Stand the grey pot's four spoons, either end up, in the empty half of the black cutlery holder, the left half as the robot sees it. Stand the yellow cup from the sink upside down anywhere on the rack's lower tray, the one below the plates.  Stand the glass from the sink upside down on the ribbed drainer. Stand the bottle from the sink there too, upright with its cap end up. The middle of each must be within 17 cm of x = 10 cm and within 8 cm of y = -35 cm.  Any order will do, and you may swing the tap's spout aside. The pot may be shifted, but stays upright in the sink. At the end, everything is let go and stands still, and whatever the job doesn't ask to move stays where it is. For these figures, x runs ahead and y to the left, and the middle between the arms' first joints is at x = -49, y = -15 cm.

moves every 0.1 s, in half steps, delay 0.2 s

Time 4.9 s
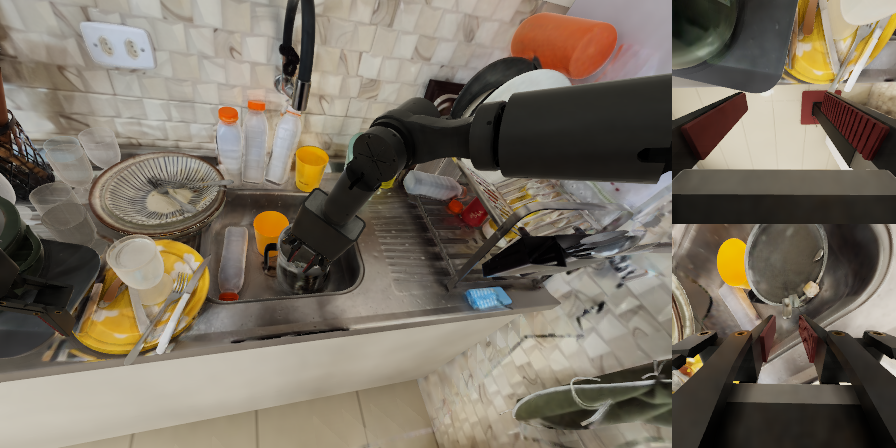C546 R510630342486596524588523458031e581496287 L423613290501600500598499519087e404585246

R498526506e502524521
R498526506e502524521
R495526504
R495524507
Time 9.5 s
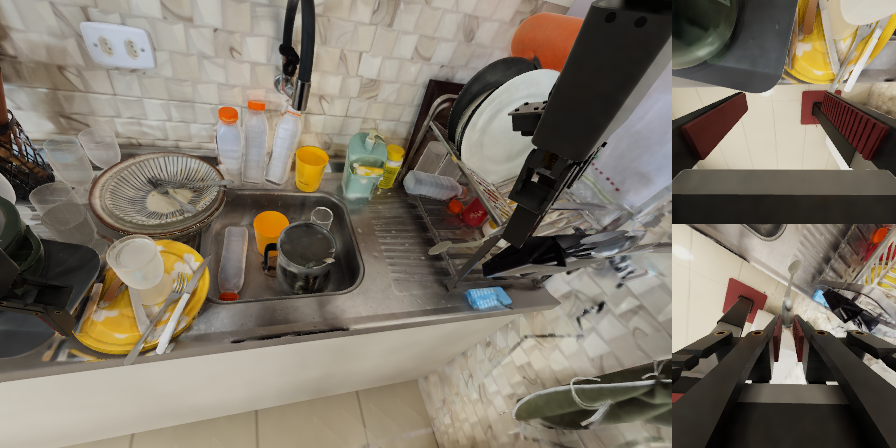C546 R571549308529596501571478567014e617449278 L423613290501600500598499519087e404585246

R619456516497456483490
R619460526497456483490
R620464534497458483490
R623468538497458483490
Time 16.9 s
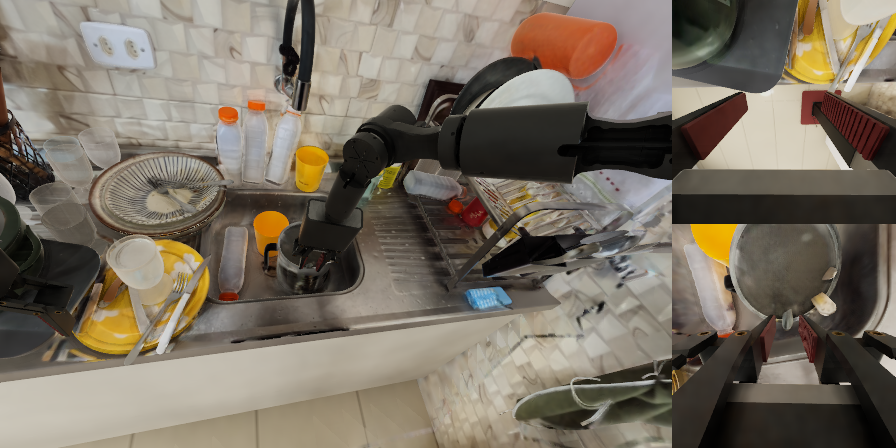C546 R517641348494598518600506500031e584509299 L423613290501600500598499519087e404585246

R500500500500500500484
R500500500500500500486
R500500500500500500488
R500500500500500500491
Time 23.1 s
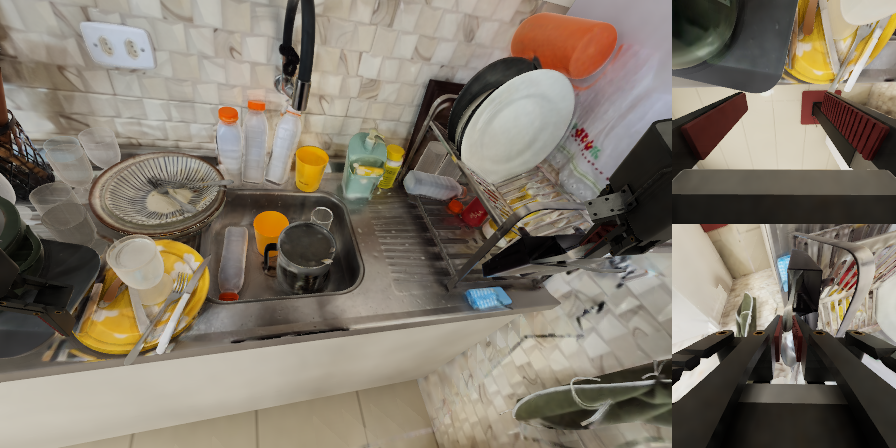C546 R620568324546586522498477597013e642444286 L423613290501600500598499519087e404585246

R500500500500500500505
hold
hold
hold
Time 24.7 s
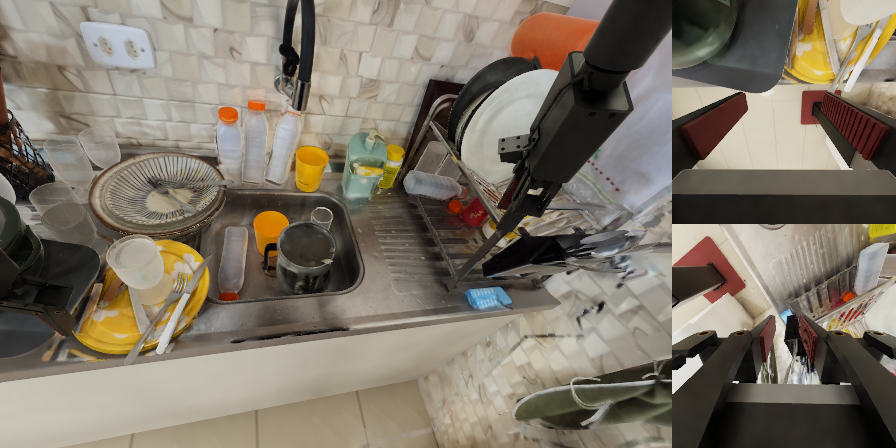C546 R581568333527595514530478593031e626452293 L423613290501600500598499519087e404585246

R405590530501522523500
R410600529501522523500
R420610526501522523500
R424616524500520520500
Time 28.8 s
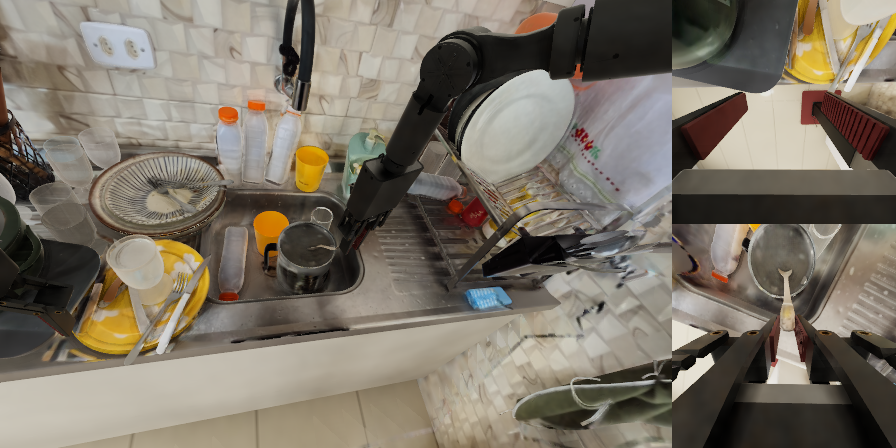C546 R534611345496600506583500556019e602483308 L423613290501600500598499519087e404585246

R500444497492500497490
R500472500
R500492500
hold
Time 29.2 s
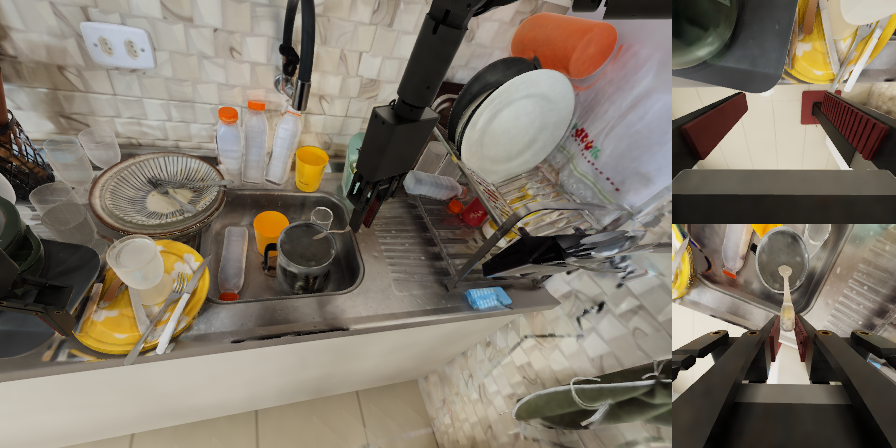C546 R534595345499600500583501556019e602481306 L423613290501600500598499519087e404585246

hold
hold
hold
R515484489501496496490
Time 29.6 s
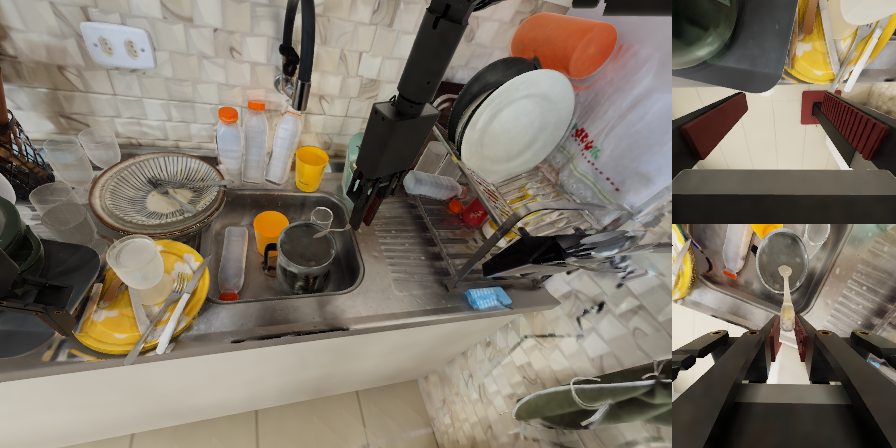C546 R534595345499600500583501556019e602480306 L423613290501600500598499519087e404585246

R531468478502492494490
R553442464503488490490
R573424454503482485490
R583414446503480482490
R585406443504480481490
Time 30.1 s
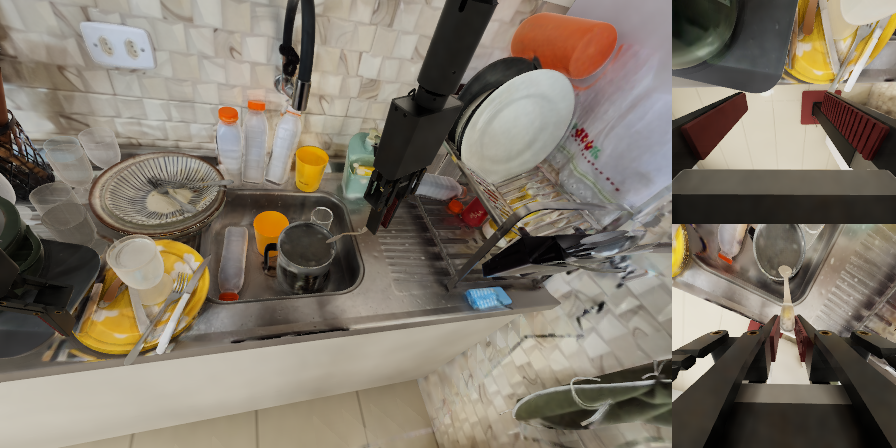C546 R542587338505600501579495562019e606472302 L423613290501600500598499519087e404585246

R586406441504478481490
R587406440504478481490
R588408442504480481490
R588408442503480482490
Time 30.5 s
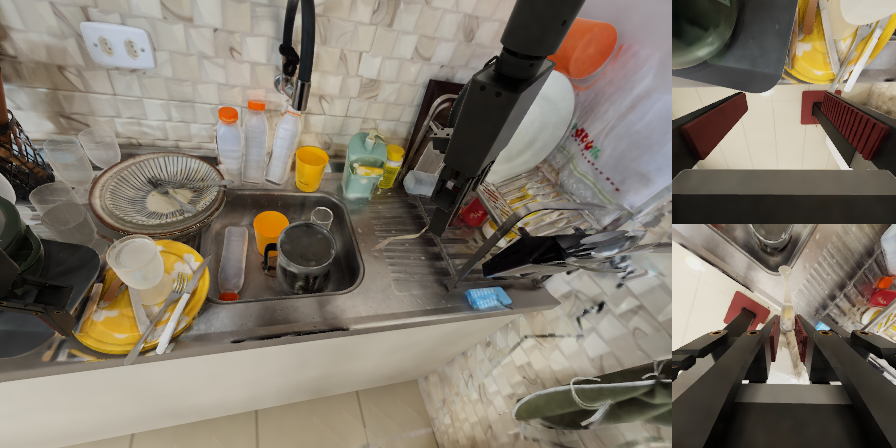C546 R560568325519598505566483573019e614457292 L423613290501600500598499519087e404585246

R594416454503480482490
R600422466504480483490
R609434485504480483490
R615444501504480483490
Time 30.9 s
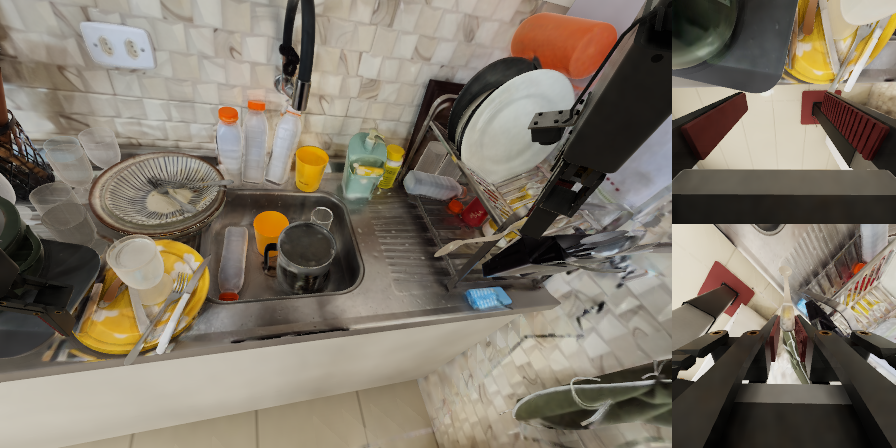C546 R580550315532594511551474582019e626446281 L423613290501600500598499519087e404585246

R623454517504482483490
R628462527502484484490
R608480528502488487490
R584494523503490490490
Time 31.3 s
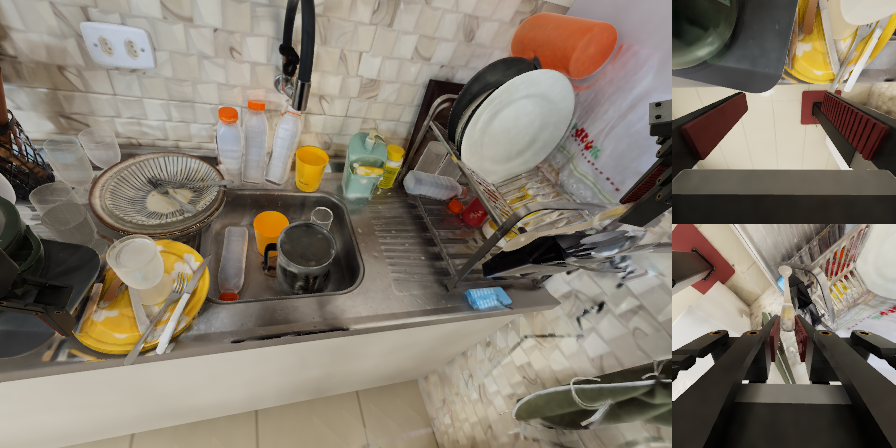C546 R605539315541589518534466588019e641440276 L423613290501600500598499519087e404585246

R548526515501494496490
R519552511501498498490
R507566507
R503572507
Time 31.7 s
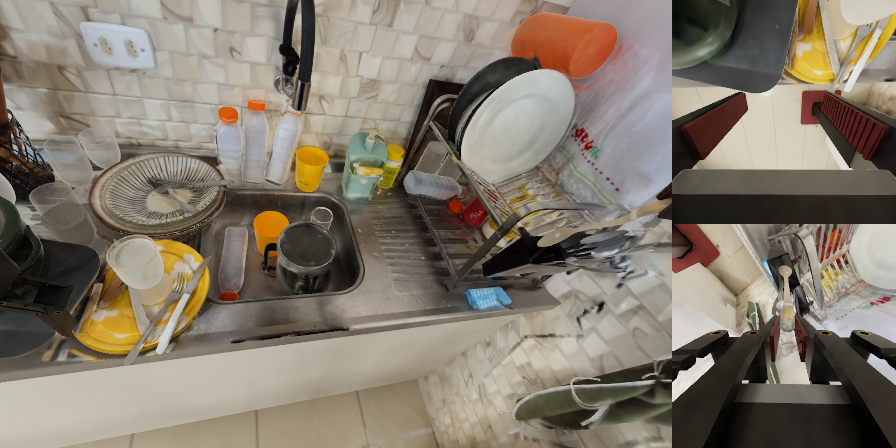C546 R619541320545587522527463589019e651439276 L423613290501600500598499519087e404585246

R501570508
R501568508
R501554506
R502542504
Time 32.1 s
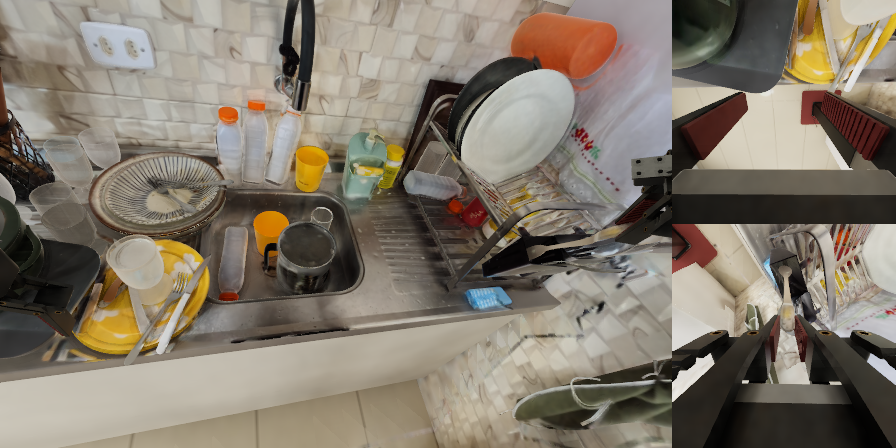C546 R620556322545586523526463589019e647441280 L423613290501600500598499519087e404585246

R499536504
R498532506
R500518503
R502506501
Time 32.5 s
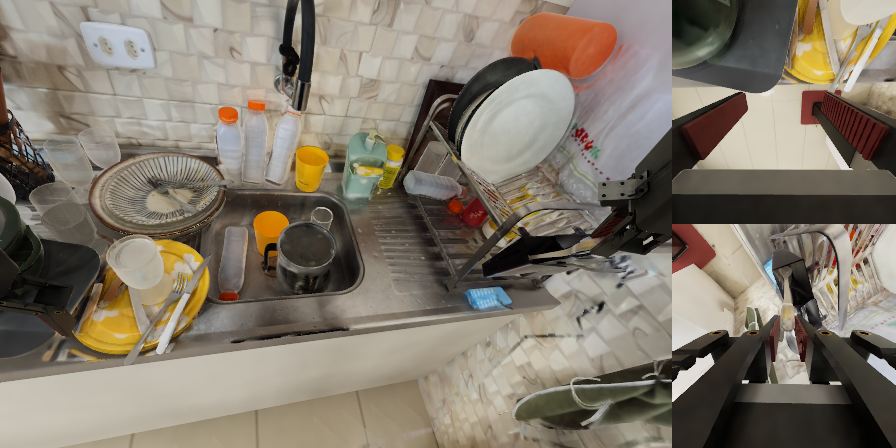C546 R619565323545586523526463589019e643442283 L423613290501600500598499519087e404585246

hold
hold
hold
R501500498500500500515
R501500498500500500515
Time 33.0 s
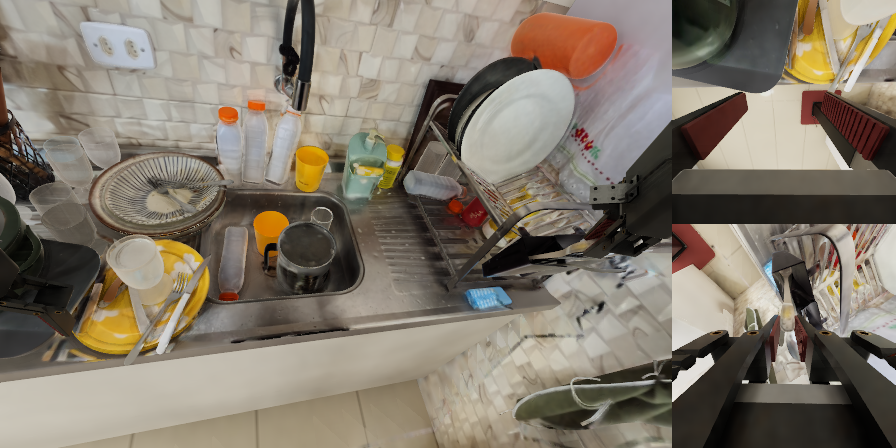C546 R619566324545586523526462589019e642443284 L423613290501600500598499519087e404585246

R500500500500500500512
hold
hold
hold
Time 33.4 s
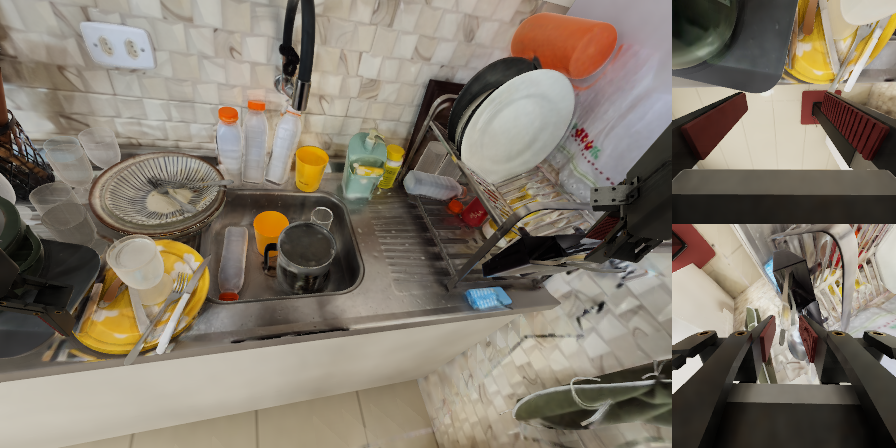C546 R620566323545586523526463589031e642443284 L423613290501600500598499519087e404585246

hold
R492478494
R484454491
R469446495500500503500
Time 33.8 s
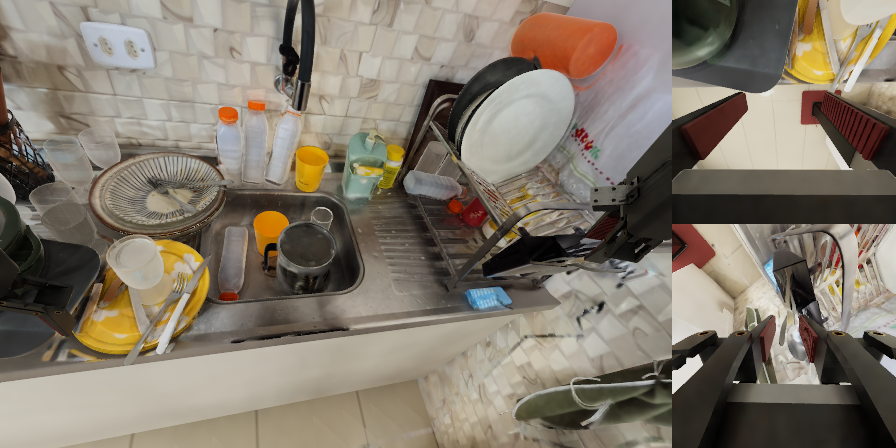C546 R620566323546586523526463589031e642443283 L423613290501600500598499519087e404585246

R458446497499498504500
R429480513499498512500
R403516529499498519500
R388538540497496522500
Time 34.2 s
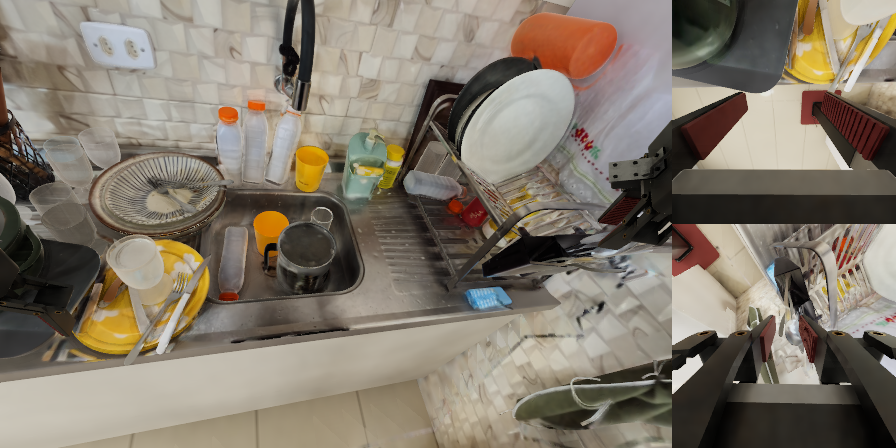C546 R612556322544587523526464590031e642442282 L423613290501600500598499519087e404585246

R381548543495496524500
R381554543495496524500
R385558543495496524500
R394566542497496522500
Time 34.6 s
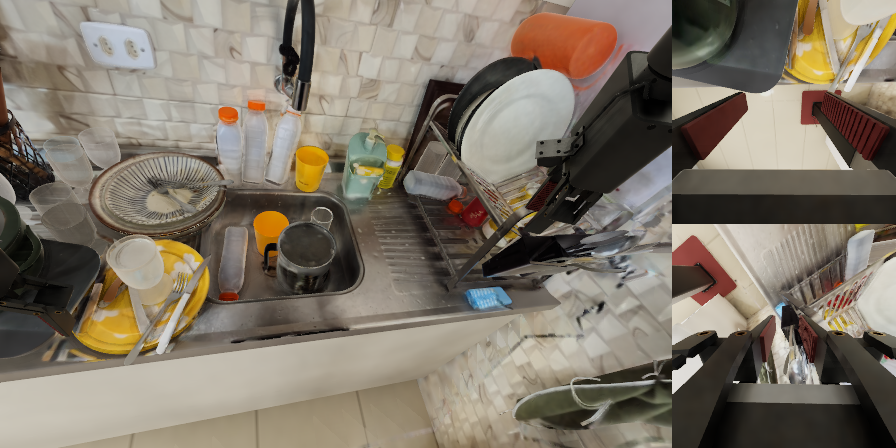C546 R589563331528594522529470591031e634447288 L423613290501600500598499519087e404585246

R399574541498498520500
R408584540498498520500
R414592537496496519500
R422602537497496518500
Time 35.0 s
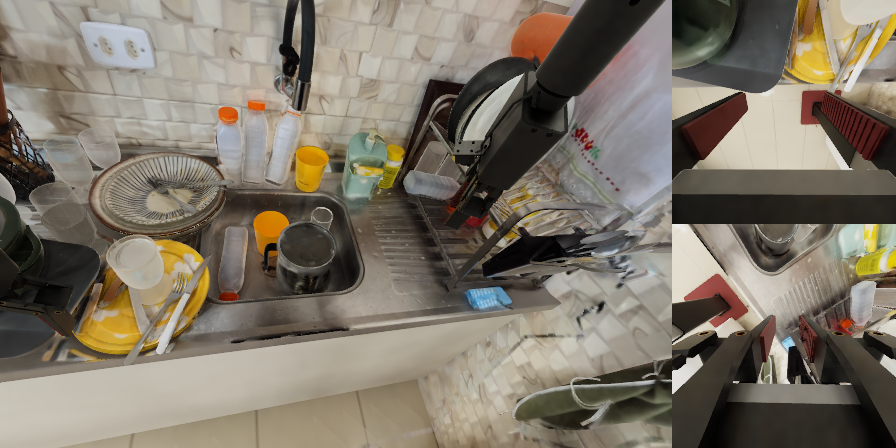C546 R566577340512597520531477592031e625455297 L423613290501600500598499519087e404585246

R426610538497498518500
R432612537496498517505
R434614537496498517505
R433614536497498518505
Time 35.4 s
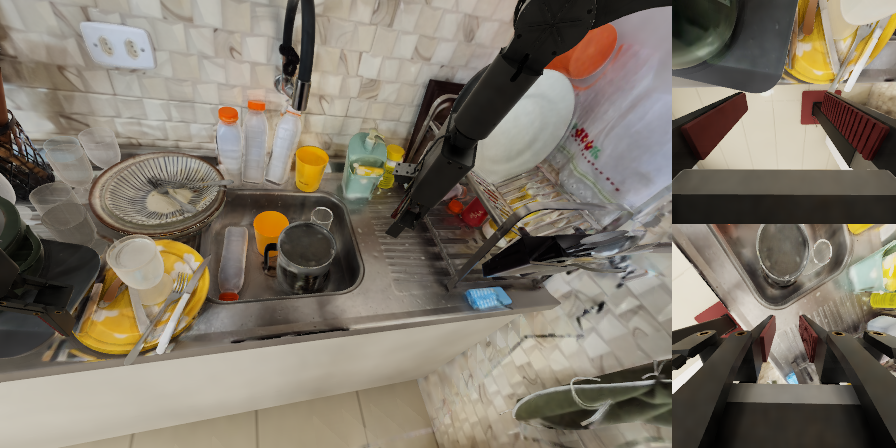C546 R549598348497598519531483593032e617468307 L423613290501600500598499519087e404585246

R432614537497498518500
R438604532497498515500
R446594528498498513500
R462570519497500510500
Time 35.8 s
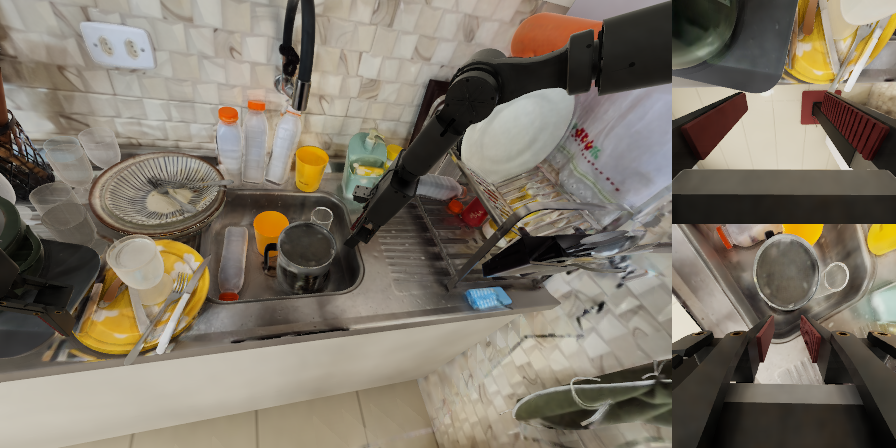C546 R535621357485597517531488594035e611485317 L423613290501600500598499519087e404585246

R473546513498500506500
R487522505
R496508499
hold
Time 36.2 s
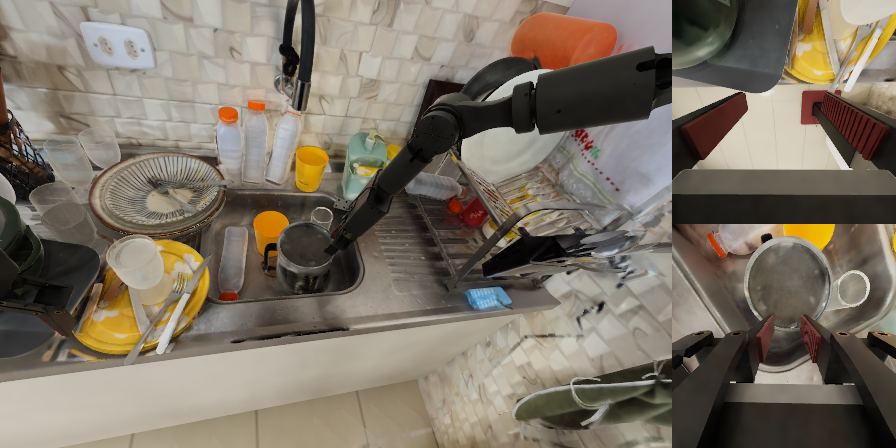C546 R528634360479596516531491595035e608498321 L423613290501600500598499519087e404585246

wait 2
R490514507499504502500
R482530514499506502500
R485538511
R490540507
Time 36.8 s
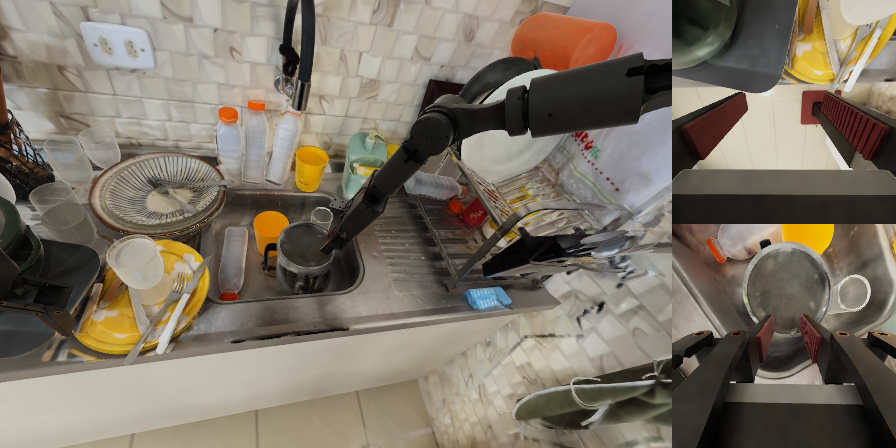C546 R526636362478596516532492594035e607501321 L423613290501600500598499519087e404585246

R491540506
R490538503
R492538504
R492538504
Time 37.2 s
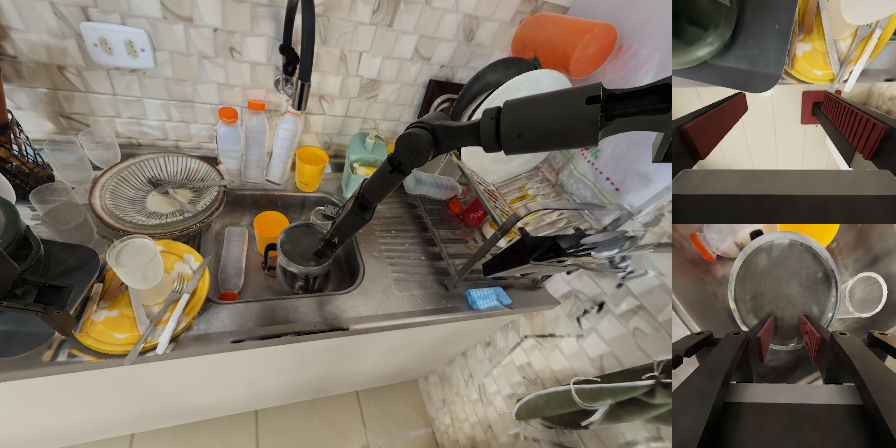C546 R523644364478596516533492594035e604510321 L423613290501600500598499519087e404585246

R492538504
R492538504
R493536503
R495534504
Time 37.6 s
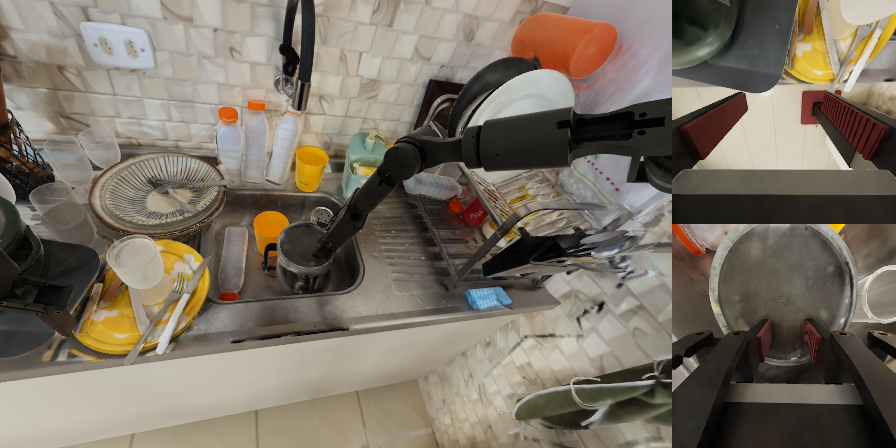C546 R521651365478596516533492594035e601517320 L423613290501600500598499519087e404585246

R497520500500502500492
R498508499500502500492
R500502500501500498484
R500500500500500500484
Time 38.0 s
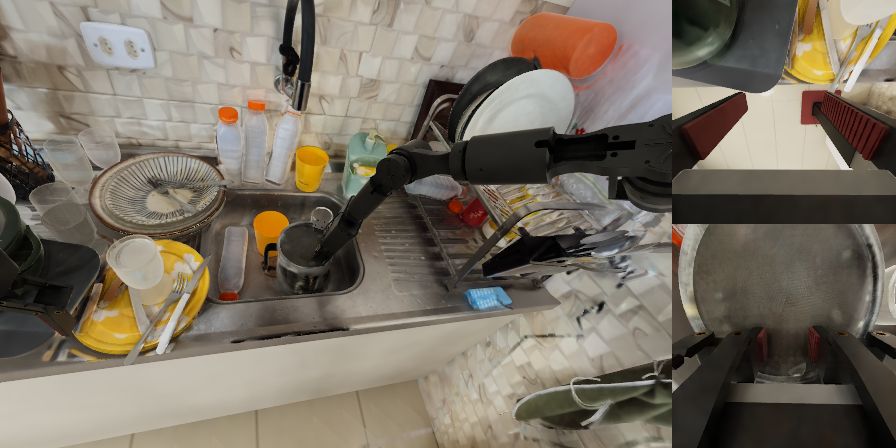C546 R521657366478596516534492594030e599523319 L423613290501600500598499519087e404585246

R501500498500500500486
R500500500500500500491
R500500500500500500491
R500500500500500500492
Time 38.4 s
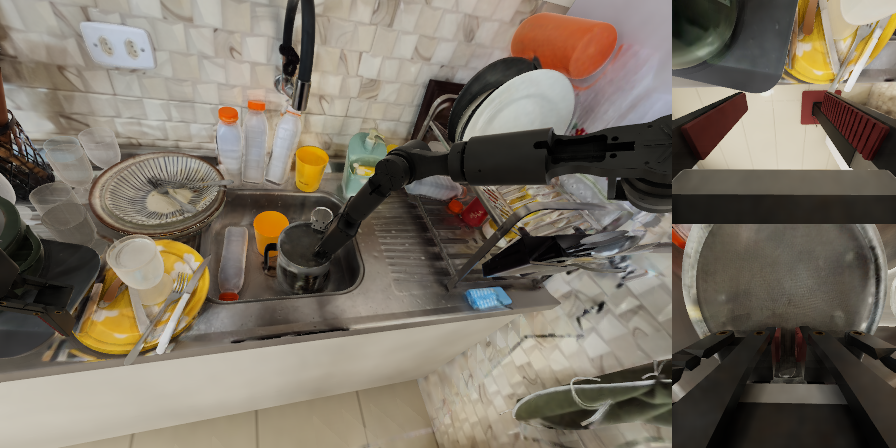C546 R520657365478596516534492594012e599523319 L423613290501600500598499519087e404585246

R500500500500500500495
hold
R504480498
R507458497
R508446499
R510442500
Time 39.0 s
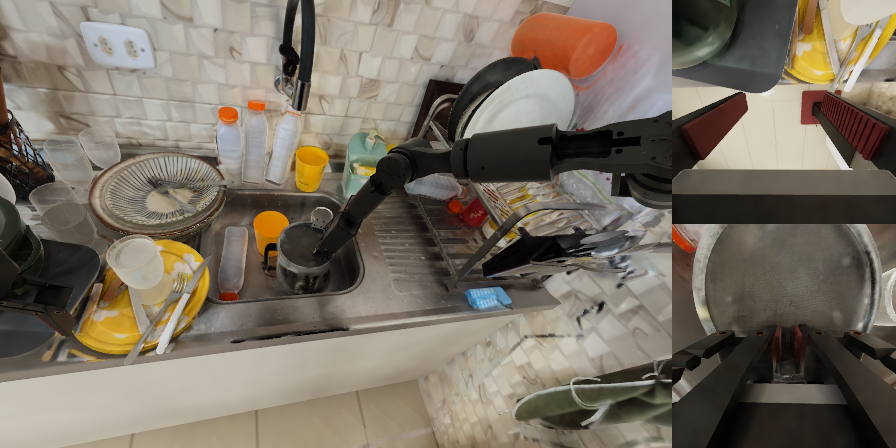C546 R520654365478596516534492594012e600521319 L423613290501600500598499519087e404585246

R516430499499500494490
R518416498498500489490
R520400500498500486490
R521392498496500485490
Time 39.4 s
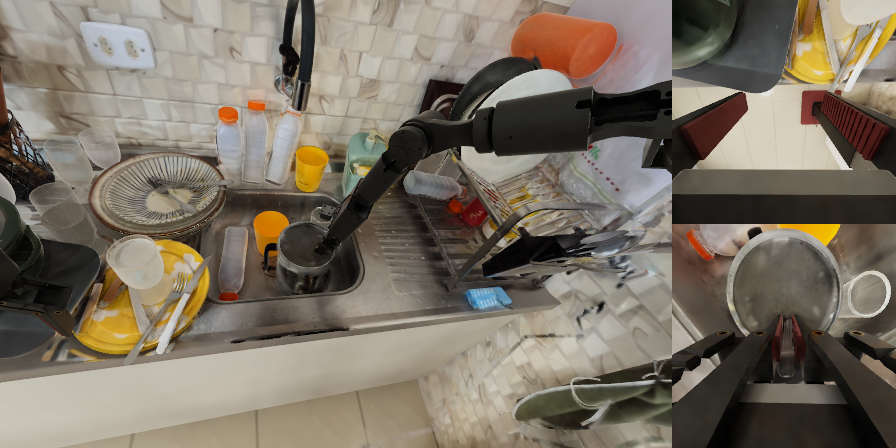C546 R523641364481597515534492594012e602509320 L423613290501600500598499519087e404585246

R520394500498500486490
R518400498498500486490
R514424498498500489490
R508446496500500493490
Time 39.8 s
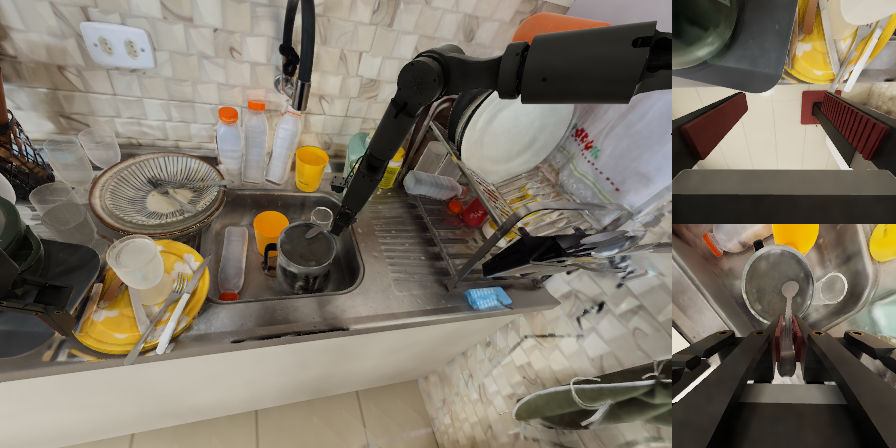C546 R529620364493599513533490594011e601499316 L423613290501600500598499519087e404585246

R503474500
R500492500
hold
hold
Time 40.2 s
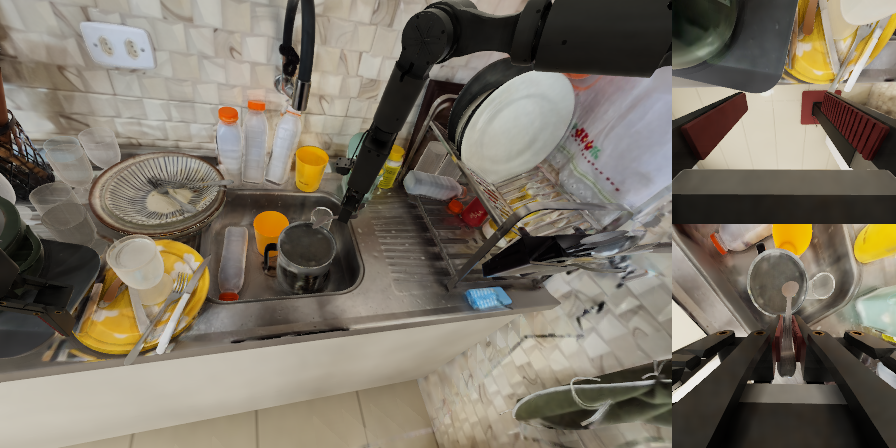C546 R530611363497599512532490594011e600495313 L423613290501600500598499519087e405585246

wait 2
R515486486500500497490 L514490515503502500500
R531472473500498493490 L530480531506504499500
R555450454501496488490 L552466554510506500500e497464545
R572434441502498487490 L568456570513508499500e496452556
R580422432503496482490 L570452577516512499500
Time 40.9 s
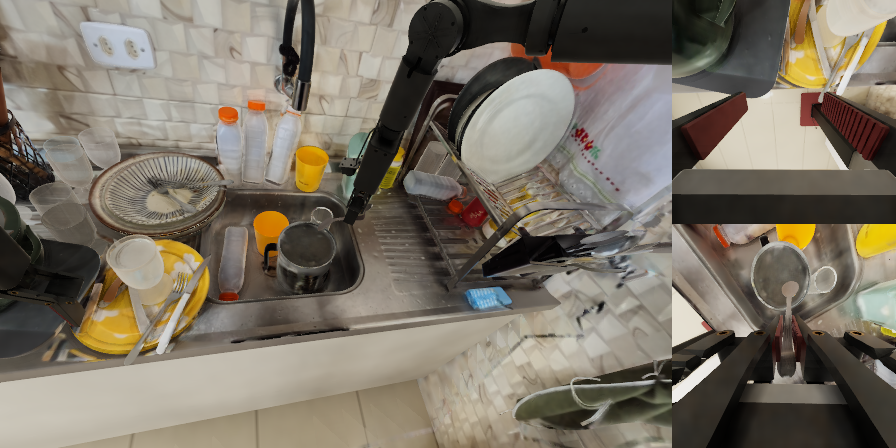C546 R535607358500599512531489594011e602489312 L428610294501600503598498517087e406583250

R586416428504496481490 L575452581517512500500
R586416428503496482490 L578464580517512500500
R588416425503494482490 L581476580517512497500e521468542
R587416427503496482490 L581494580517510497500e519478528
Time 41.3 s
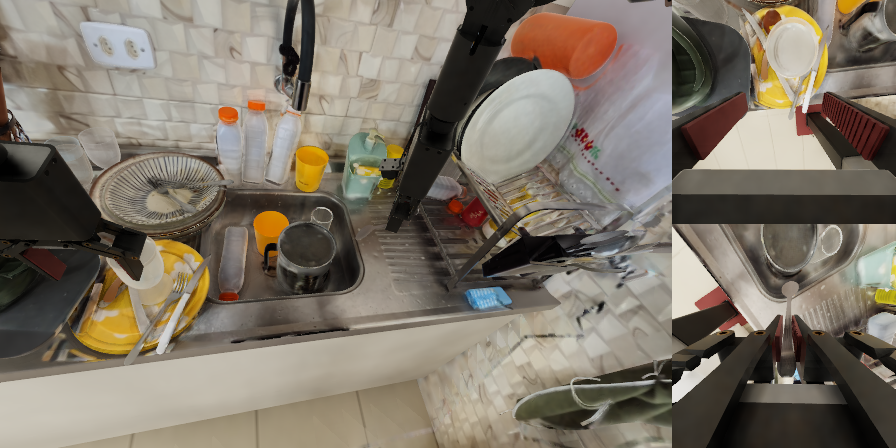C546 R552591344512598514527483595011e610471305 L443601310502599514599496509087e410575262

R587416427503496482490 L577506577517510500500
R588422435504496483490 L579524576517512500500
R592424443504496483490 L580538577518514498500
R603434463503496482490 L580548574518512498500
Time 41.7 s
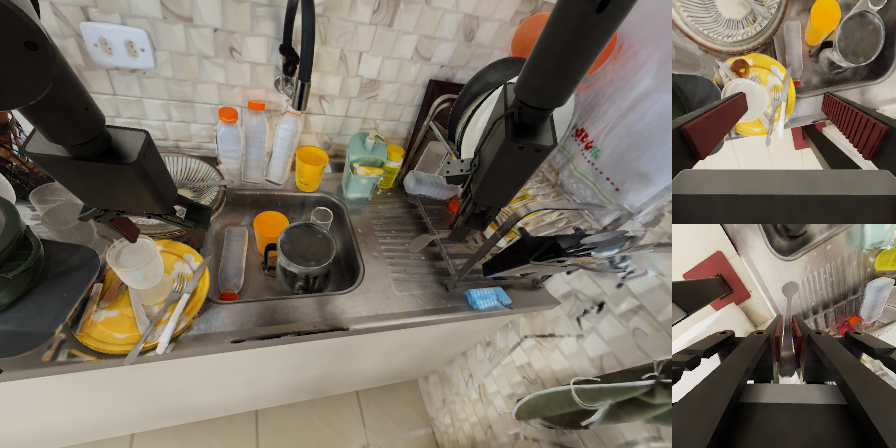C546 R570574328525596516522479595011e619456295 L460600327505596526600494501087e415572268

R609440482503498482490 L581552573518512498500
R620450504503498482490 L581554573518512498494
R626460519504496483490 L580554574518512498494
R616472527502498487490 L580554574520512500494
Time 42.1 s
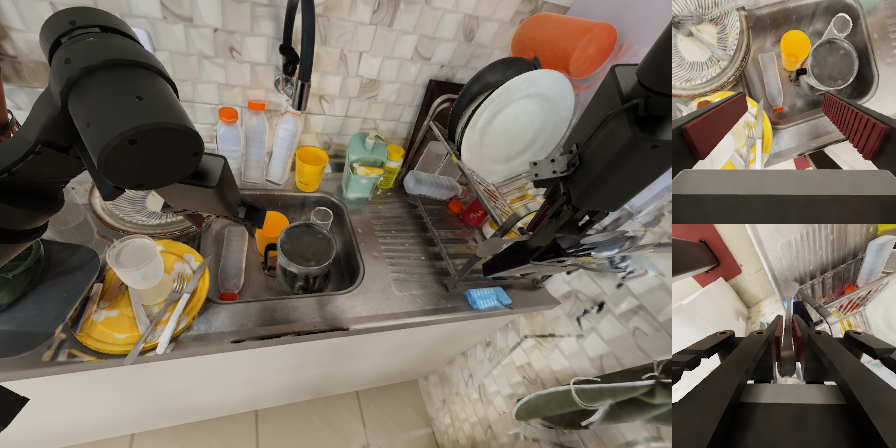C546 R593561321537591518517474595011e631447288 L477610344510591539599494490087e421575267

R605480526501500488490 L581554573518512498500
R566510520503500492490e527496497 L582554571518514498500
R533538512e498502503 L581554573518512498500
R511558508 L579556571517512500500
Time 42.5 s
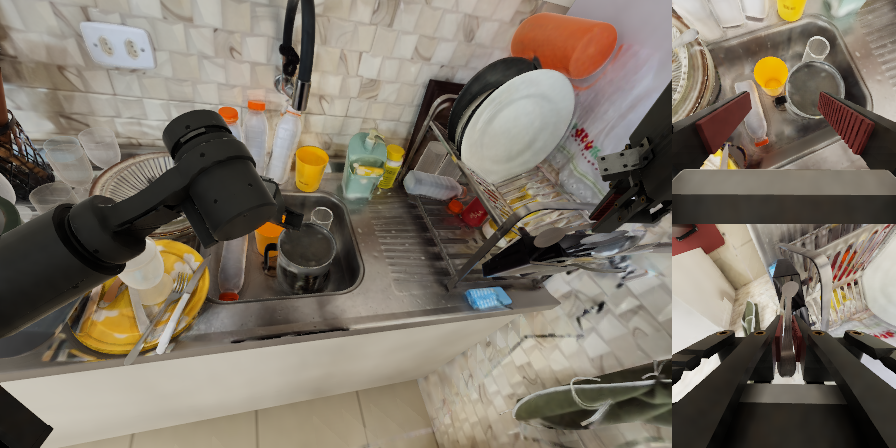C546 R616557327546587521512470595011e643444287 L494620360515585551598494480080e427579266

R503570507 L581554573518512498500
R501572506 L576550569518512498500
R501570506 L571546563517512500500
R501556506 L552536544512508501500
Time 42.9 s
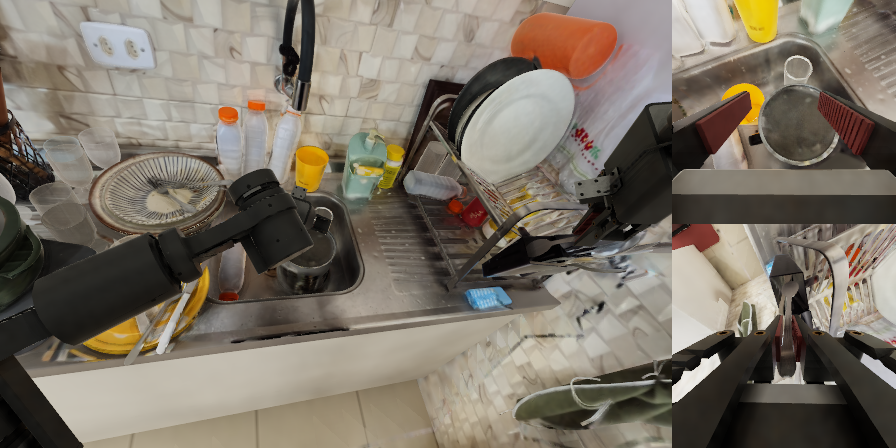C546 R618569328546586522512470595011e640446289 L511632376521577561596497471080e435582266

R502542504 L538524530507506500500
R500536503 L518510516
R500534503 L505502503
R500520503
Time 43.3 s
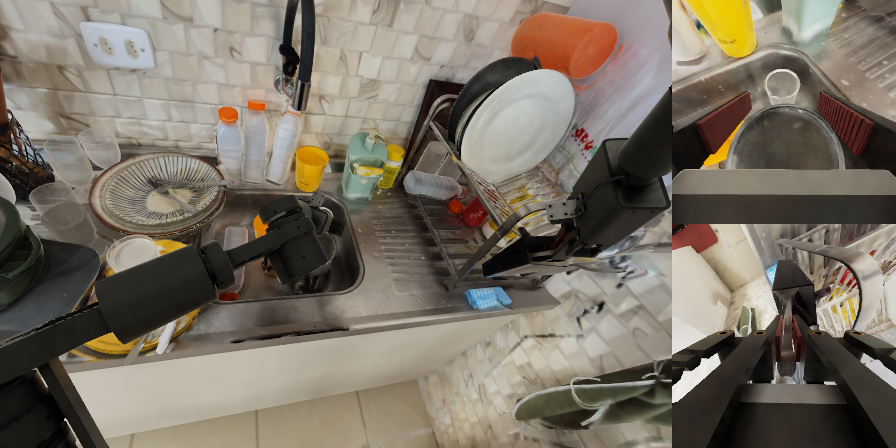C546 R618579330546586522512470595011e635449293 L520638384524572565594499466080e442582267

R502506501
hold
hold
hold
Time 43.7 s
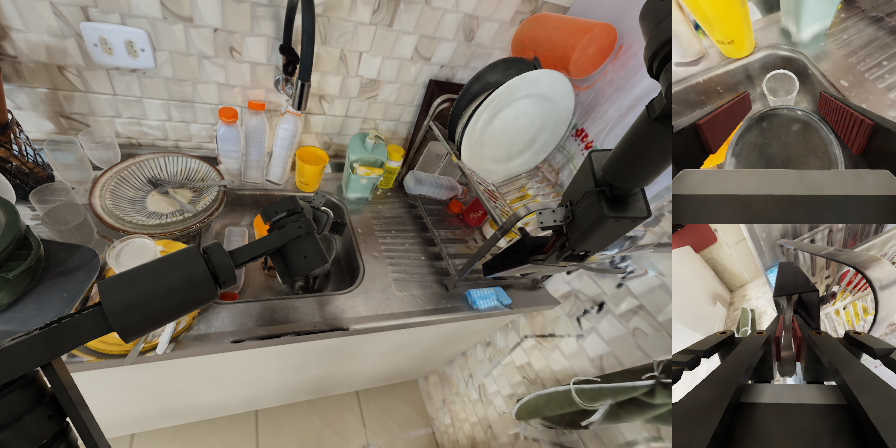C546 R618583330546586522512470595011e633450294 L521638384525572565594499465080e443582267

R500500500498500499522 L500516514504500498500
R500500500498500499522 L497532528507502497500
R500500500500500500519 L502536531
R500500500500500500505 L506534529
R495484497 L511532530
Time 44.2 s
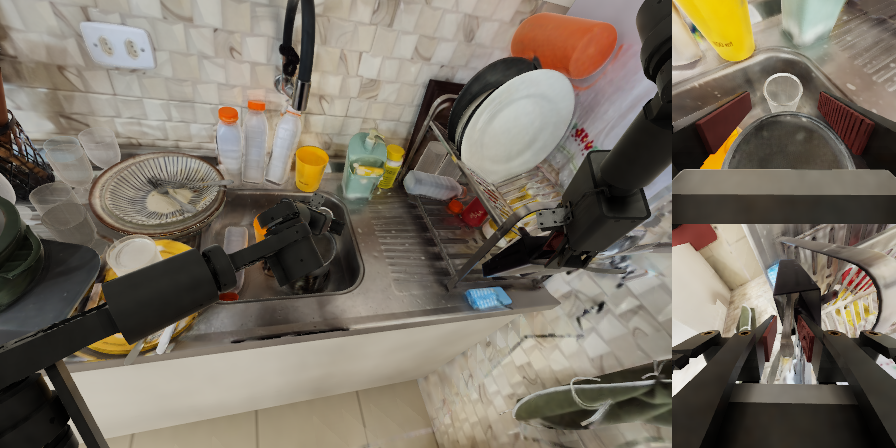C546 R618583330547586521511470595029e633450294 L521642388526569567594499465080e444583267

R489468495 L514530532
R482452494 L512528528
R477442491 L511526525
R481452492 L508514513501500498492
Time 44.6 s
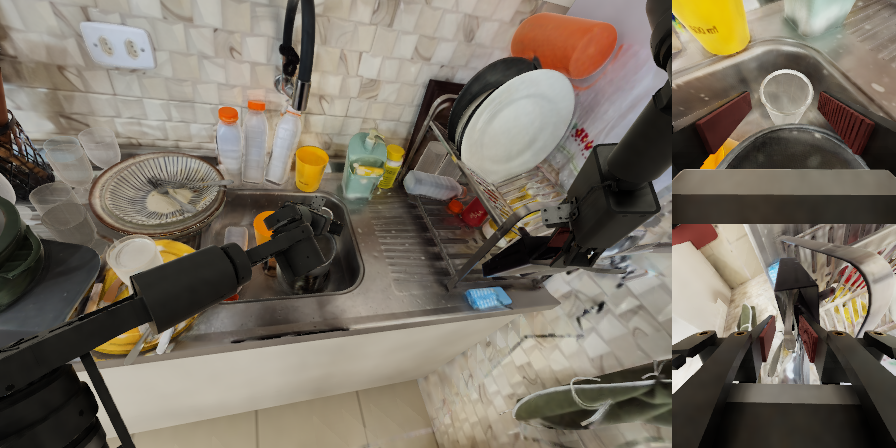C546 R617579329547586521511471595031e634449293 L523649395526569567593500465080e450581269

R488466496 L502504504501500498492
R494482498 L502500501500500500484
R498496499 L500500500500500500484
R498500499 L500500500500500500484
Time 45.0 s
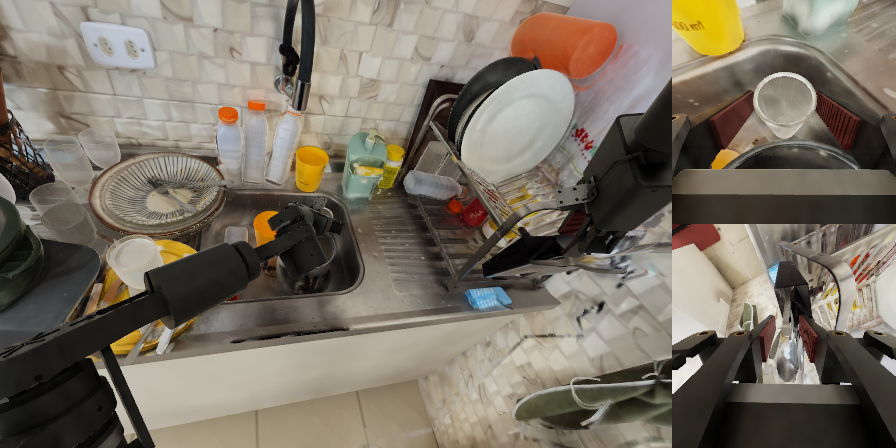C546 R614570328547586521512470595031e635447290 L524651397526569568593499464070e453580270

L498500499500500500484
L500500500500500500484
L500500500500500500492
L500500500500500500492
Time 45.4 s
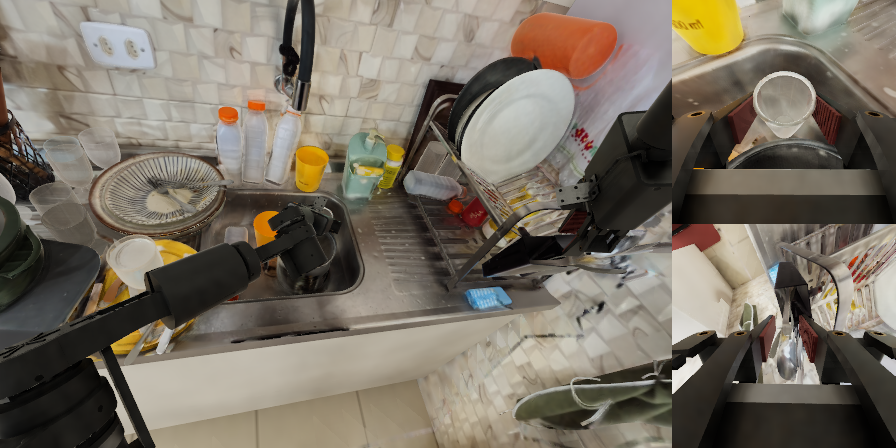C546 R614570328547586521512470595031e635447290 L524652397526569568593499464058e453580270

R475496507503498507500 L500476500500500500492
R451492514506498512500 L502450501
R419484521510496520500 L498426499503500500490
R397480527513492527500 L498412499507500497490
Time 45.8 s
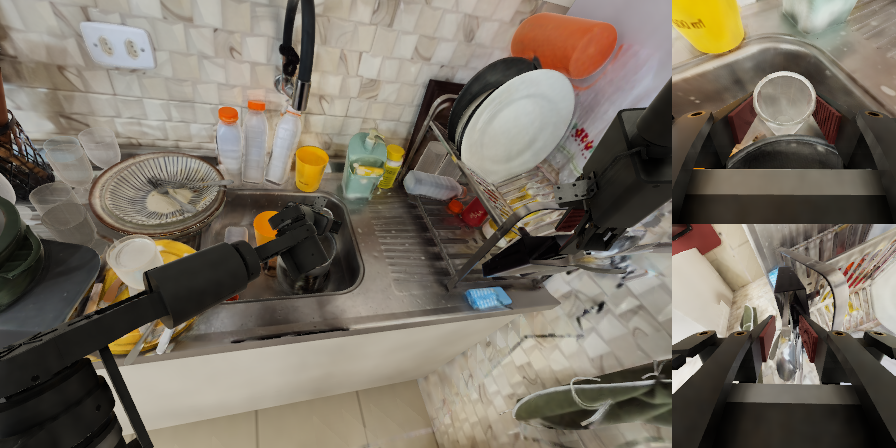C546 R611569329545587522512470595031e635447289 L524650397526570567593499464058e452579270

R386482529513492529500 L494394491511500495490
R381484528512492531500 L493376485516500494490
R384494528513492529500 L492386480509500487490
R391504525515492528500 L487404476501498478490
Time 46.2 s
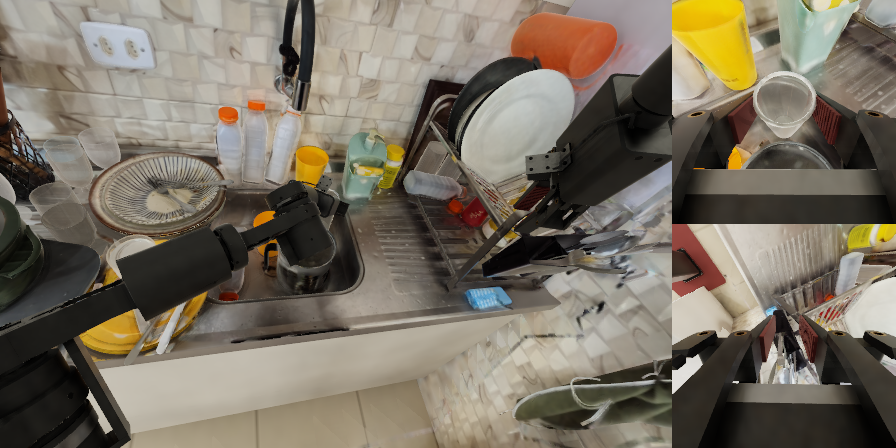C546 R589566334526591532514464592031e634446287 L524629395528564571593499464058e445579271

R400514522513492527513 L482434467484496461490
R404520520511494525513 L480454459471496447490
R408530518511494523520 L474464457466494444490
R410536516511492523513 L474466457465494443490
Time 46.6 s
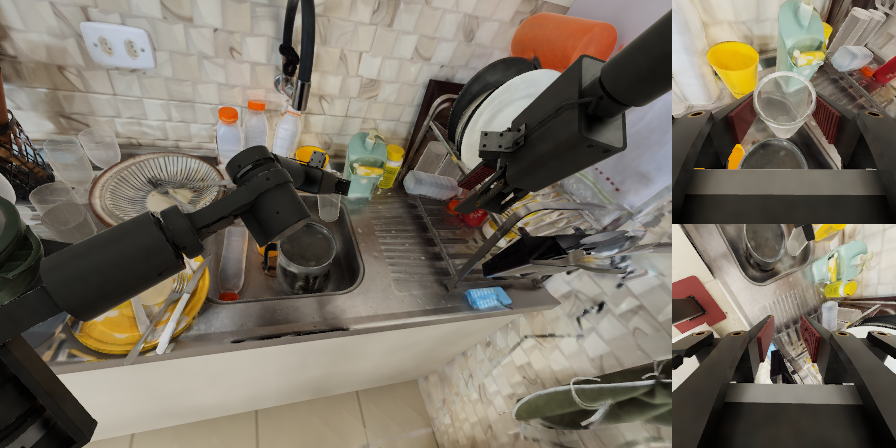C546 R565566340504591542519458589038e631446285 L522611389540561568591477467058e435580268

R410540516511492523518 L477468457463494442490
R411542518511492523512 L477468457464494440490
R414542517511492523517 L477468457464494440490
R415540516512492521512 L477470457463496442490
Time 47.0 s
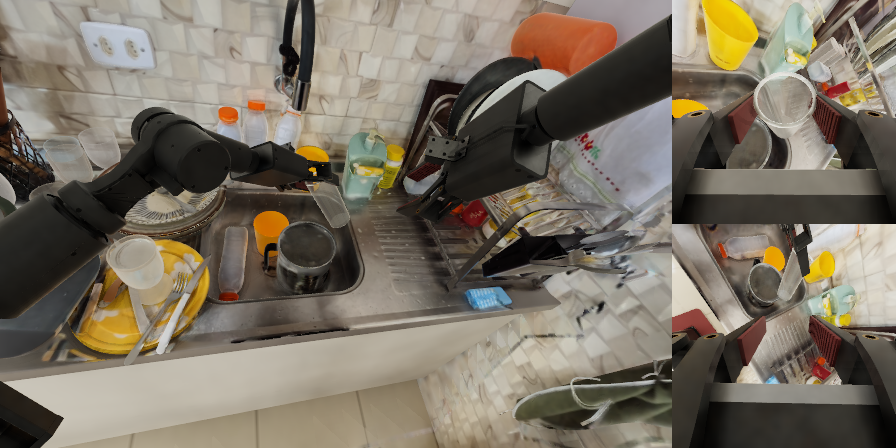C546 R545573344486586549523455586059e623448283 L517604379564555554573434482058e425582263

R436530511510494514512e443520467 L477470457463496442490
R455522507507494510507 L477468457461494440490
R478512507503498507505 L476470458465494443490
R496504502 L480476459467494447490
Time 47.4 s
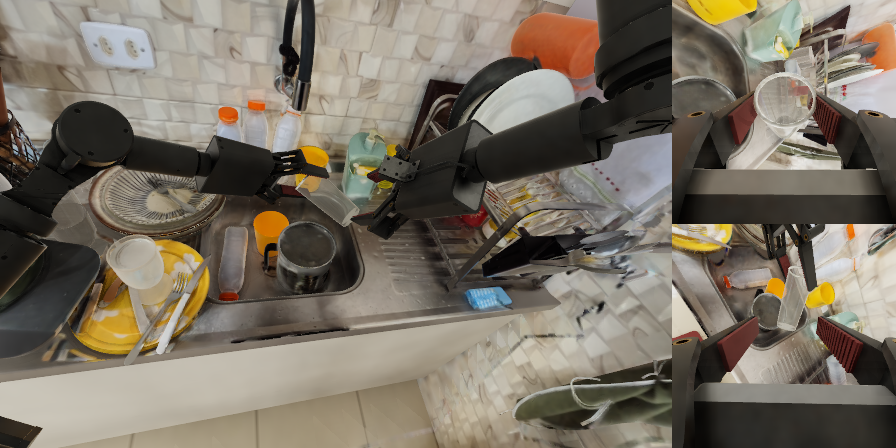C546 R530581346472580554526452584075e612452279 L513597370582536544538408505058e421588255

L484482471476496461490
L490488480484498474490
L495492489492498487490
L500498497
